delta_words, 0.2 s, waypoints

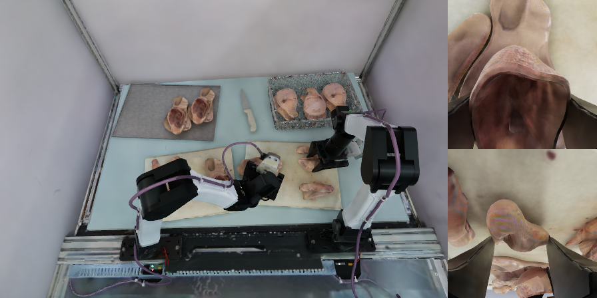R 276 897 485, -15 99 -1, 15 1 -99, 57. L 89 903 423, 37 56 74, 89 3 -46, 76. Camera 931, -5 85 53, 100 6 0

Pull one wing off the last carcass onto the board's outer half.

R left 5 down 9 near 6 tipnear 1 tipleft 3 close 15 L left 15 down 17 near 7 tipnear 2 tipleft 4 close 22
